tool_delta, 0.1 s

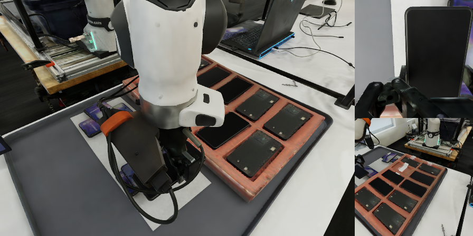R -10 391 249, 0 100 0, -64 0 77, 75. Camera 466, 1 69 72, 100 -2 0

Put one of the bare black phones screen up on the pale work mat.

R512474509499500497469
